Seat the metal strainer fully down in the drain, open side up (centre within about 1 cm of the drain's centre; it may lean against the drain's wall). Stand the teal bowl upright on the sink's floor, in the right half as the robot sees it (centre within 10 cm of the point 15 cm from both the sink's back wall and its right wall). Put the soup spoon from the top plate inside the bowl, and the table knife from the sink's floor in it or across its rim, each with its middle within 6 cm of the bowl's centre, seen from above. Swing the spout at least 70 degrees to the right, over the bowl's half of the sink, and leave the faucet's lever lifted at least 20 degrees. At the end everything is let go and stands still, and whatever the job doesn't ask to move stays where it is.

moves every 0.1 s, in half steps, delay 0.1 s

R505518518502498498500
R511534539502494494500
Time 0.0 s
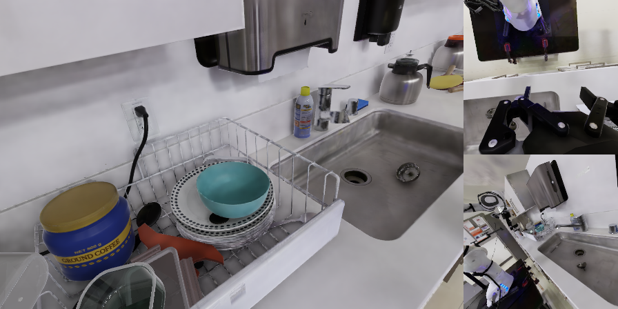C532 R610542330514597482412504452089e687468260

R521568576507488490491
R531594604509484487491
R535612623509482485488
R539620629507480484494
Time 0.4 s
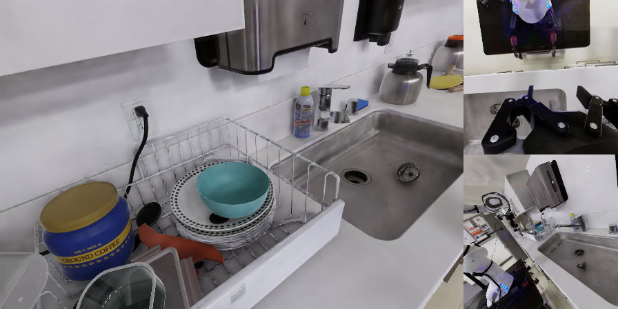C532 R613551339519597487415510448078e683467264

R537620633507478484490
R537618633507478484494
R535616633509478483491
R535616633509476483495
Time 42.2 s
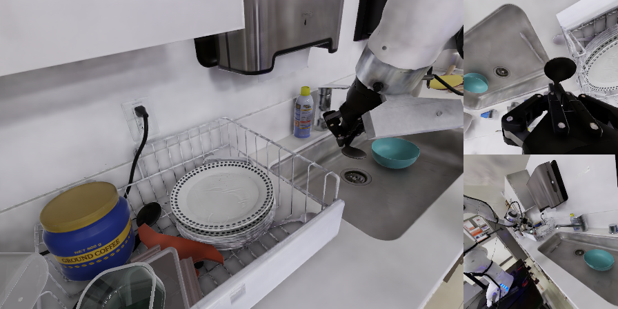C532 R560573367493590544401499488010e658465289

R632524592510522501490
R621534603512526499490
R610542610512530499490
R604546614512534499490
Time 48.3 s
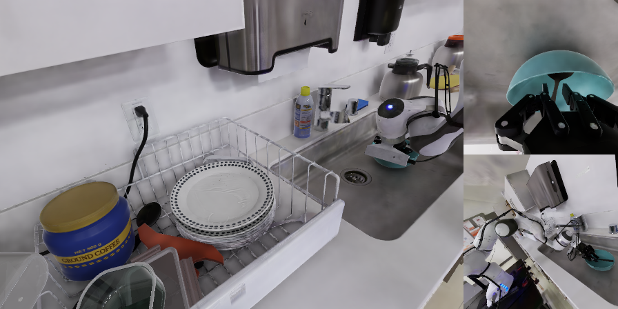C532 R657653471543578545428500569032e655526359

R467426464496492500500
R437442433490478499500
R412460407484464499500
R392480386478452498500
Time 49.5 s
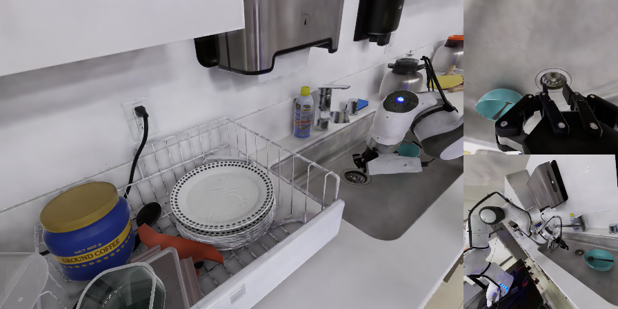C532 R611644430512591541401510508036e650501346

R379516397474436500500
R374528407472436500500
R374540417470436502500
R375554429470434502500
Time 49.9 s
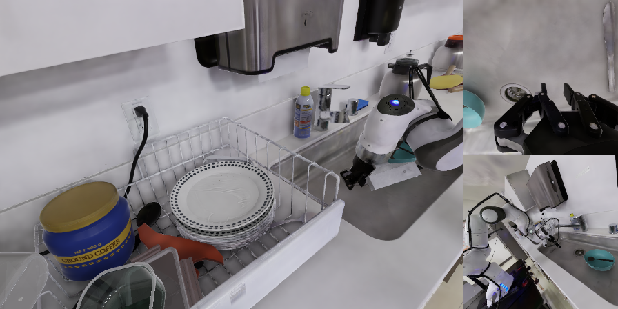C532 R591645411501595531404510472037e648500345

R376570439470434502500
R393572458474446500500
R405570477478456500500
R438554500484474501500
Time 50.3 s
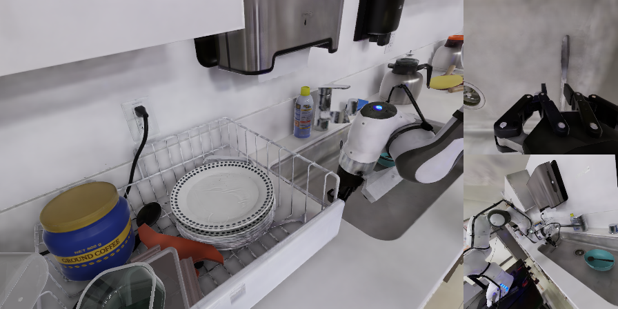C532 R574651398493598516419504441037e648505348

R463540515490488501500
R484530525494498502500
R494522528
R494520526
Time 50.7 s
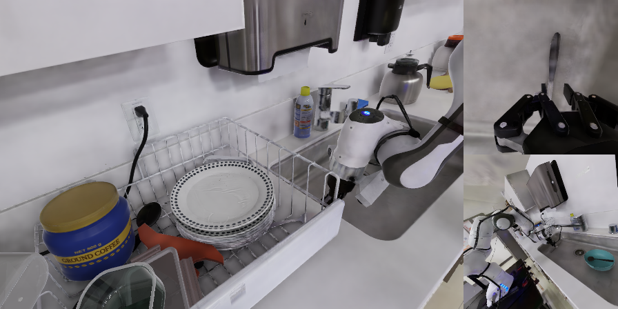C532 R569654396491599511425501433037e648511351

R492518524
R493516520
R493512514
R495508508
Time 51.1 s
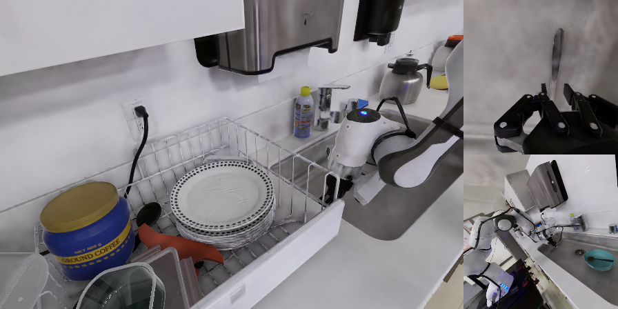C532 R568656398491599510425500434037e648513352

R498502504
hold
R502496498
R502496498
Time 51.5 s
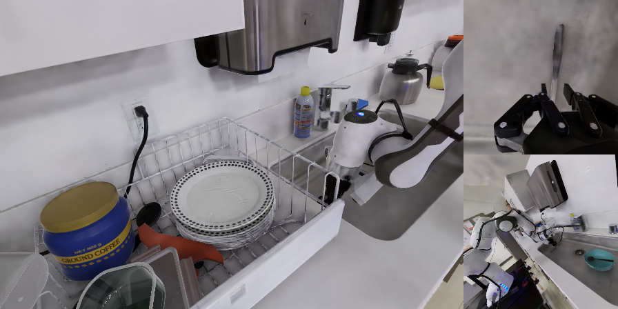C532 R567657399490599510424499435037e647514353

R502496498
R504496498
R504496498
R504496498
R504496498
R504496498
R504496498
R504496498
R504496498
R504498498
R504498496
R504500498
R502500498
hold
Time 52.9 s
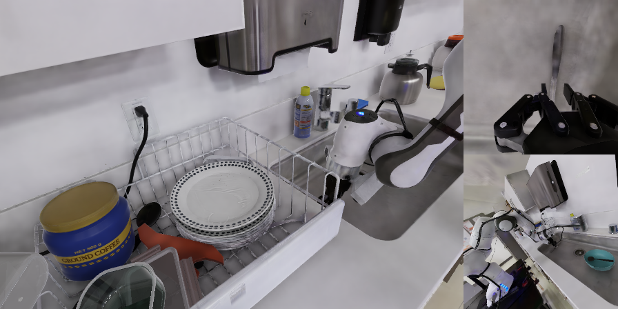C532 R568657398491599510424499435037e647514353

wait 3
R498504504500500502509
R497508510498502502509
R495510510498502504506
R493514514
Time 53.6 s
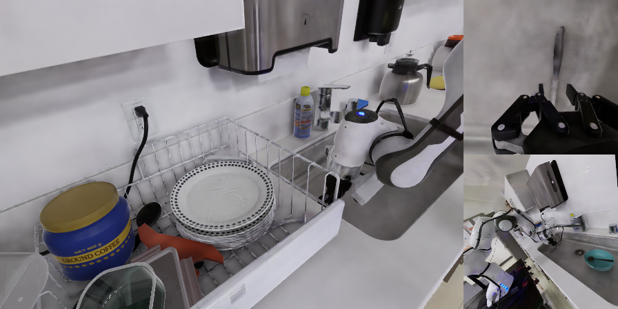C532 R568657399491599510424500435047e647514352

R491518517496500506500
R489518519496498506500
R486522521495498508500
R484526523495500508500
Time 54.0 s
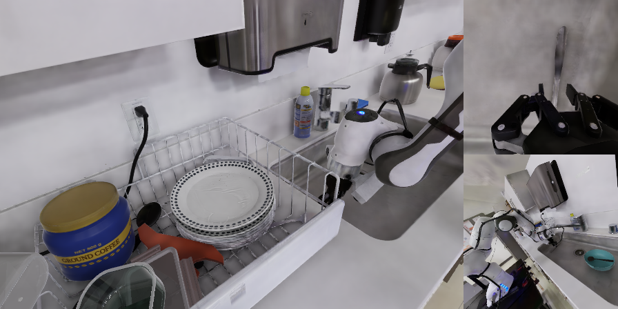C532 R569657399491599509424499435047e648514353

R482528521495500508500
R481530519495500510500
R481532519495500510500
R481530517495500510500
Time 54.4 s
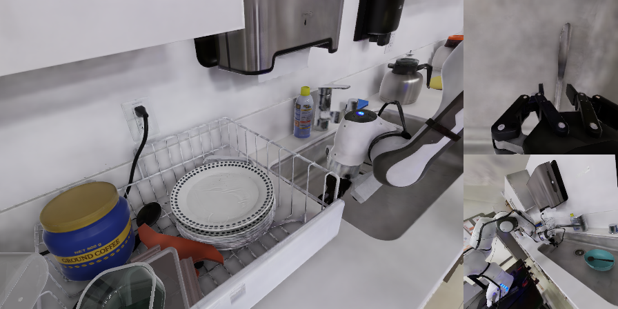C532 R569659401491599508423498436047e648516354

R479530515495500510500
R477532514497498510500
R477530512497498508500
R477528512497498508500
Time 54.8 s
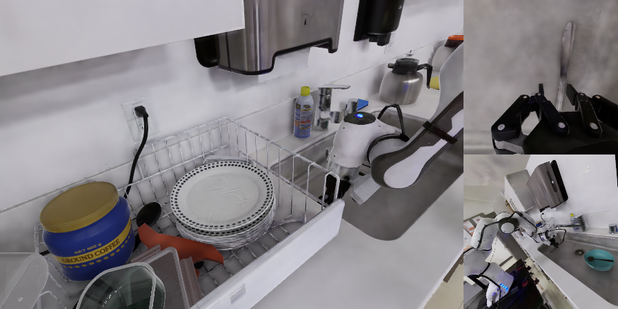C532 R569661402490599507423497436047e648518354

R479528513497500508500
R479528511499500508500
R479530511499500508500
R479530511499498508500
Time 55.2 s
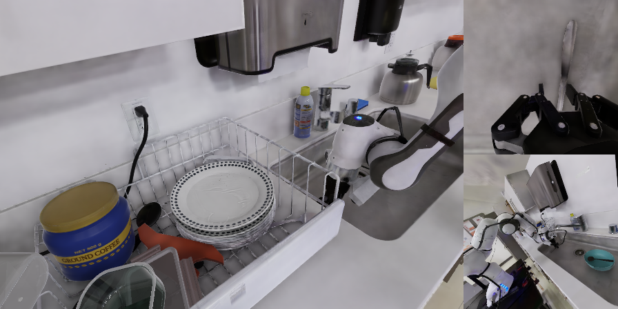C532 R569663402490599507423497436047e648520355

R479530513499498508500
R479532513499498508500
R479532513501498508500
R479528513501498508460
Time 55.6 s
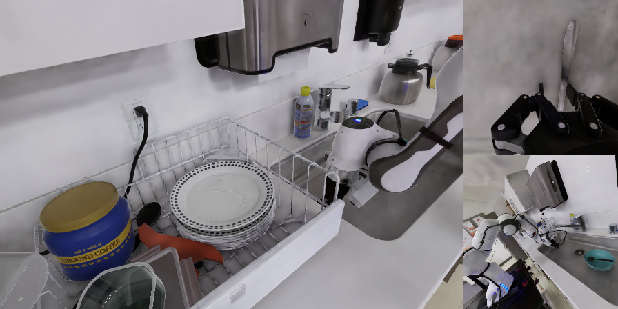C532 R569665401490599506423496436047e648521355

R500500500500500500460
R500500500500500500460
R500500496500500500468
R502500496500500500479
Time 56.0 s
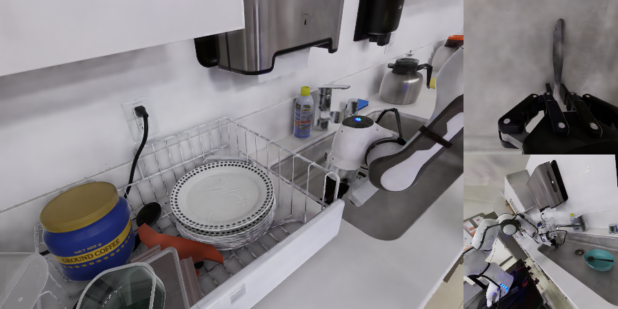C532 R569664402490599507423496436017e648521355

R502500496500500500488
R502500498500500500489
R513482493500500500489
R523464488500500500489
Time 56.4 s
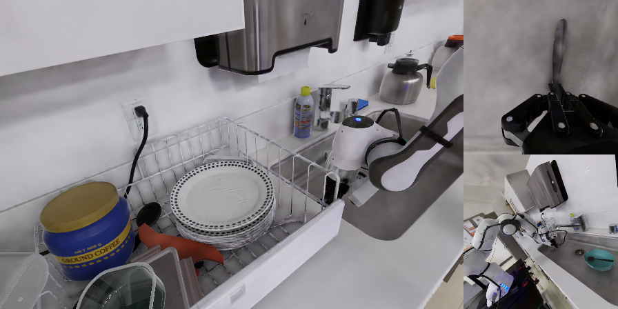C532 R569664402490599506423496436011e648520355

R555450490
R585438494
R622432501502502504490
R646430503503500508490
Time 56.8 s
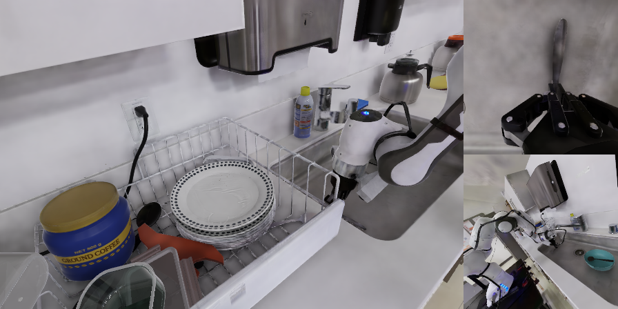C532 R576659402492599507423498436011e652514354

R657430517503498508490
R658434529503496508490
R642438558503494508490
R623444581501494508490
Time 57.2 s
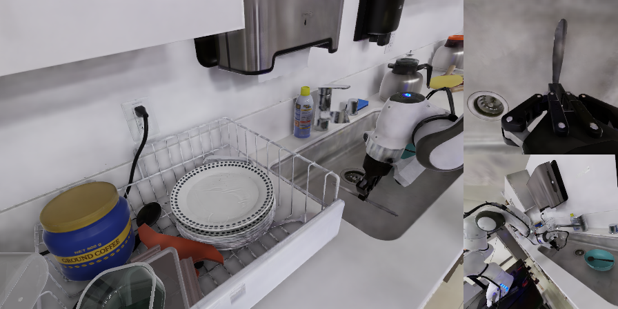C532 R601650407491599508422499437011e666503351

R599452603501496508490
R588460619500496506490
R581464632500496504490
R576468644498496504490
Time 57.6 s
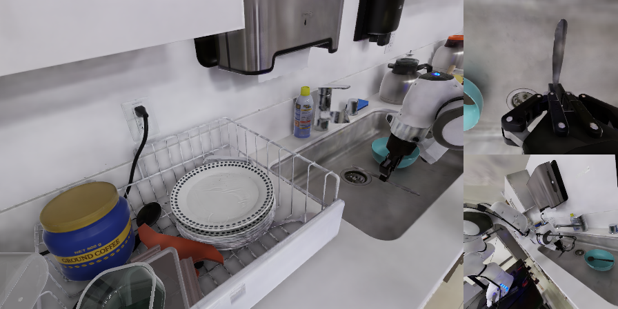C532 R621643421491599509422498437011e679500349

R573474650498496506490
R573482656497496508490
R575490656497496510490
R577494658499498510490
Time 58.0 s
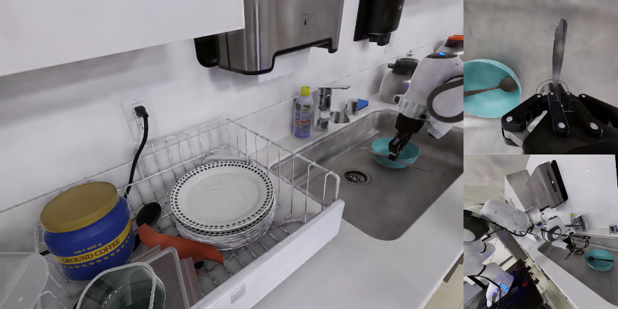C532 R636636440492599508423500436011e685503350

R570508643499498510490
R565520629499498510490
R558536614499500508490
R558544608499500508490
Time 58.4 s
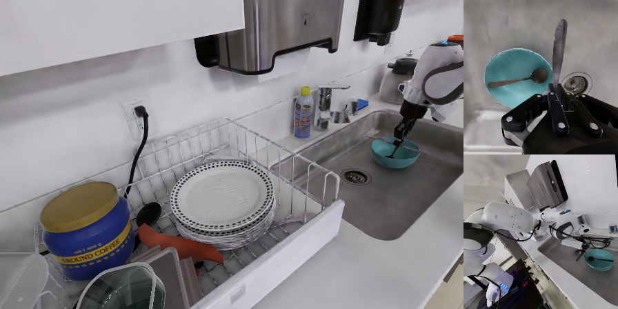C532 R648634457492599508424499436011e689512354

R550552592499500508490
R542554579500500506490
R528556560
R519554545
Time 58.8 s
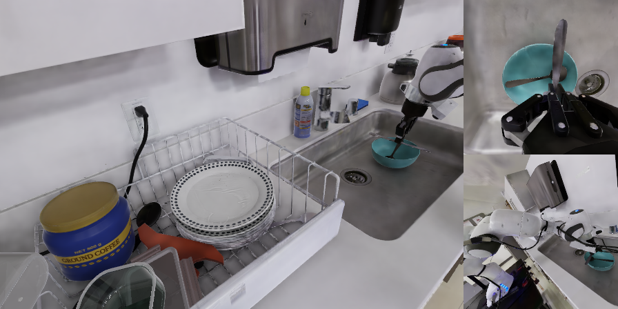C532 R655638467490599507424497435011e690522358

R514554535
R514552529
R516540525
R516530523
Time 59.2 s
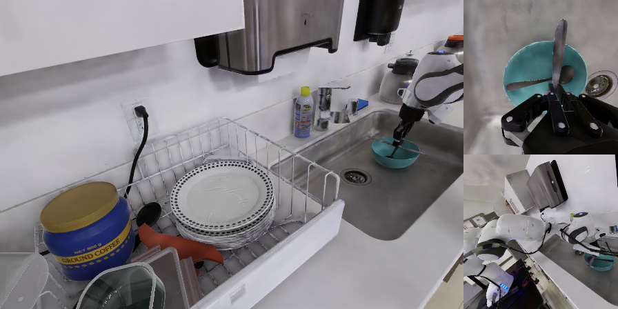C532 R655644469490599507424497435011e689528360

R517522521
R515516521
R513514519
R511508515
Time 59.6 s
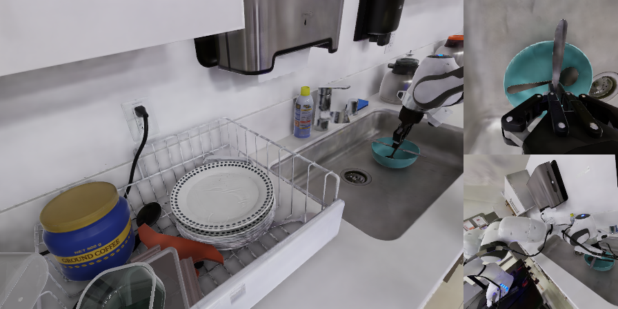C532 R656647470489599507424496435011e688531360

R505502510
R502496506
hold
R498498498
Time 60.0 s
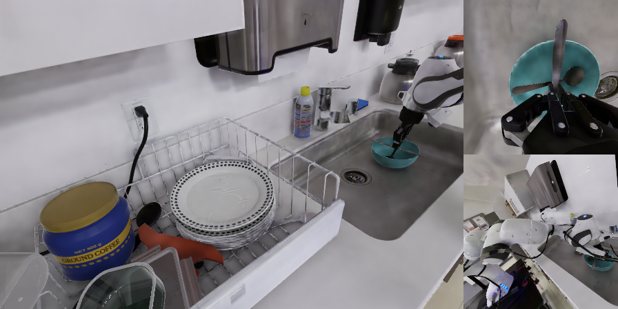C532 R658647472489599507424496435011e688533361

R498498496
R498498496
R500498496
R500498496
R500498496
R500498496
R500498496
R500498496
R500498496
R500498496
R500498496
R500498496
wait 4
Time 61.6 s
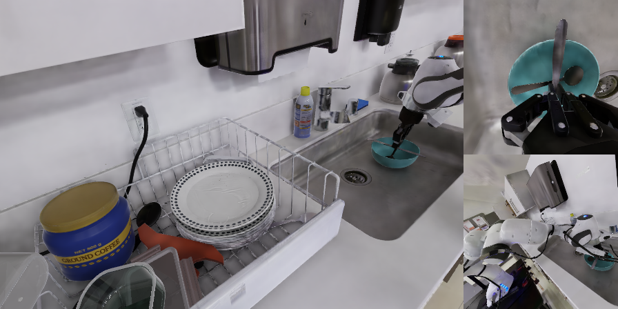C532 R657648472489599507424496435011e688533361

hold
R500498500502500500523
R500498500502500500523
R500498502502500500523
R500498502502500500513
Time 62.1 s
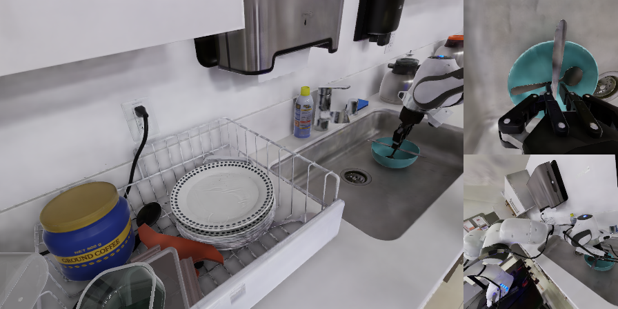C532 R657647471489599507424496435027e689533361

R500476500
R500452498
R487426481502506502500
R475410464502510502500
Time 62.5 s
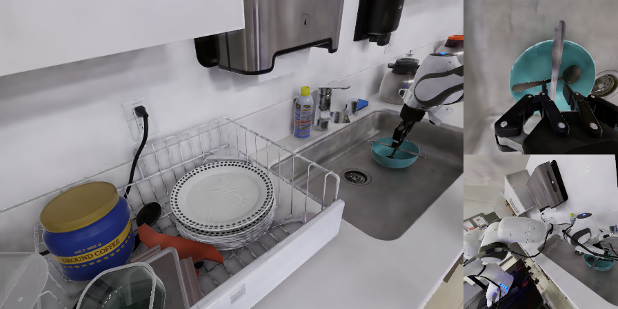C532 R657644472488599508424496435035e689529360

R443410428504520504492
R417414400508526505492
R401422377508532505489
R396426362508534505495
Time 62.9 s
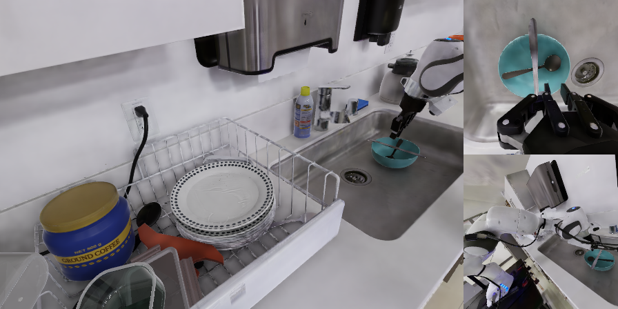C532 R648631465486598512419495442026e689515355

R398424358508536507491
R400420362508538505495
R401418367510538505489
R399414372510538505495
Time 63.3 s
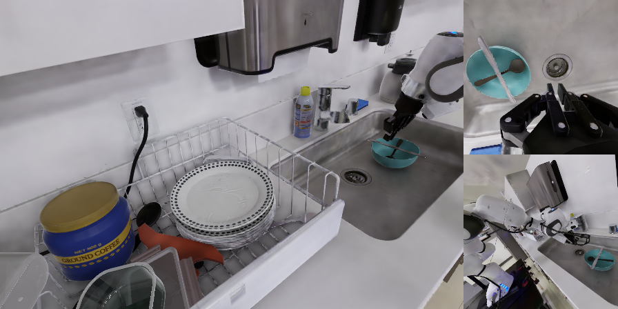C532 R630621446484597517411493456015e684497346

R399414376512538505491
R400412383512538505495
R391412394516538507491
R381412403519538509500
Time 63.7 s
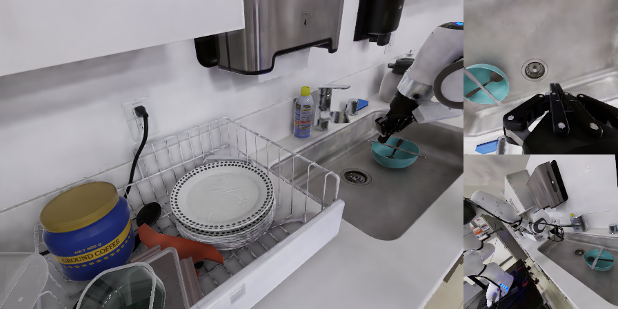C532 R614611427484596524404491472005e673482333

R369420428527538512500
R399438459523526510500
R395448476525524512500
R418462492521518510500
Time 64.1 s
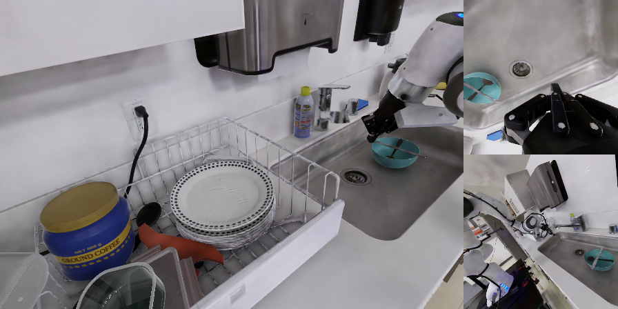C532 R597602414485592535401489488001e662474321

R401466505525520512499
R415474512519514511499
R386468522525516514499
R385472544523514512499
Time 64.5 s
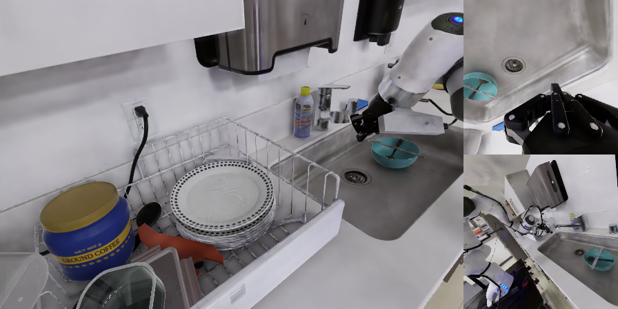C532 R587598411485588545401485497001e656474317

R383478564521512510499
R396492587514506505499
R408504604510502501499
R430510609506500498499
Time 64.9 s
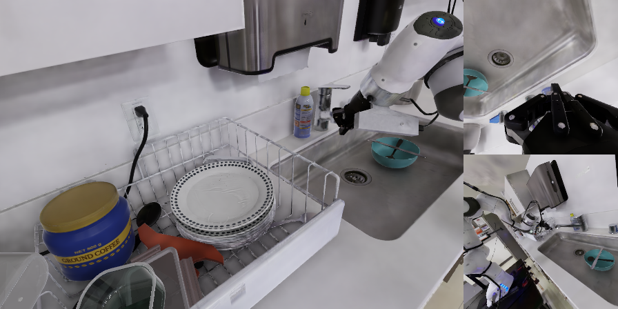C532 R575593416483583553402480501001e652476318

R446514604
R476514582
R503512564
R527510548502494496499
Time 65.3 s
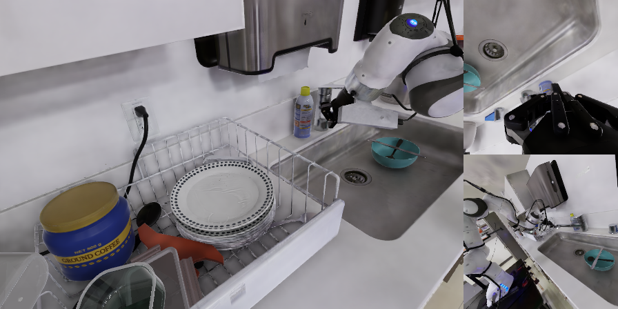C532 R572594426484583554402479502001e649480324

R545506543502492496499
R574506537502484494499
R598508527503474492499
R619506525503468490499
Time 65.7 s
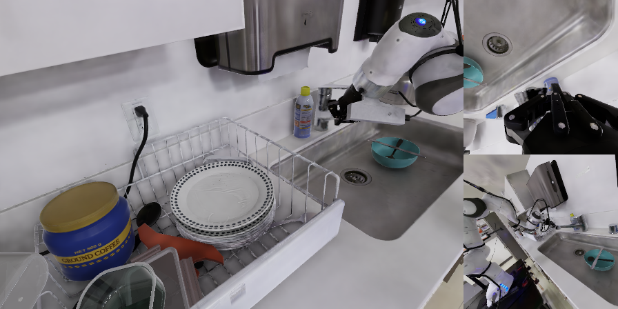C532 R580594431483582554402480499001e652480326

R631502525503464488499
R630498531503462486499
R624498537501460486499
R613498552503460488499
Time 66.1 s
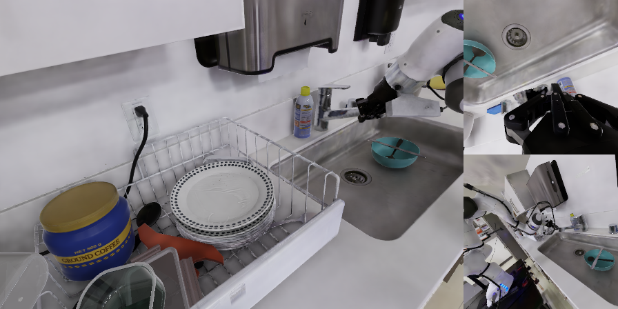C532 R601595436478583551403485483001e663479327

R606496564503458488499
R594500581503458490499
R587504597501458490499
R576504616501458492499
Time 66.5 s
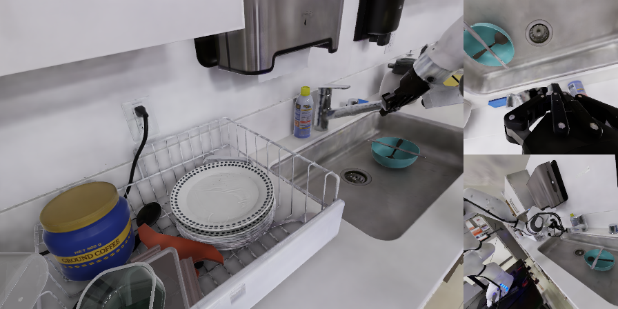C532 R620594442475585547407492465001e678480330

R566502635500460494499
R555500652500460496499
R544500664500460498499
R531498659502464500499
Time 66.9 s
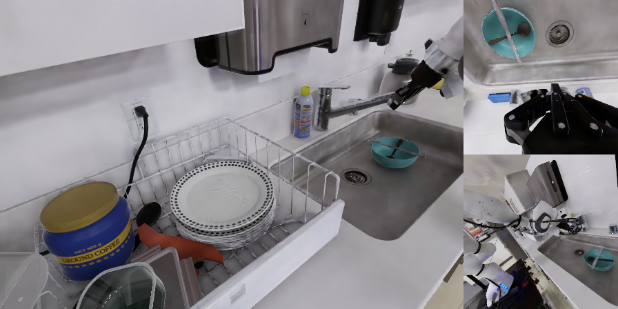C532 R633595455474587541415499447001e693488336

R523498650502468502499
R510500615502480504499
R502500582502488506499
R494500558502494506499
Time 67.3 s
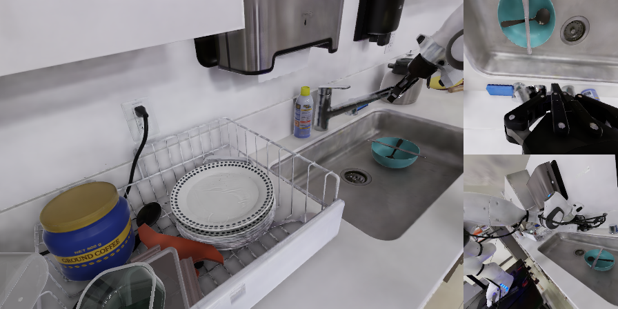C532 R638595469470588537423501436001e699499343

R493498544
R495496540
R497494536
R500492534
